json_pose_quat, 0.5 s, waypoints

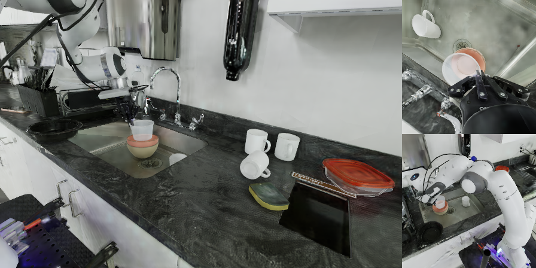R 616 313 165, 9 -22 -97, -47 85 -24, 5. Camera 14 -457 493, 80 48 -36, 54 -84 8
{"arm": {"position": [0.616, 0.313, 0.165], "rotation": [0.018, -0.249, 0.961, -0.119], "gripper": 0.005}}

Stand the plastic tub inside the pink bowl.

{"arm": {"position": [0.620, 0.314, 0.106], "rotation": [0.027, -0.247, 0.962, -0.117], "gripper": 0.000}}
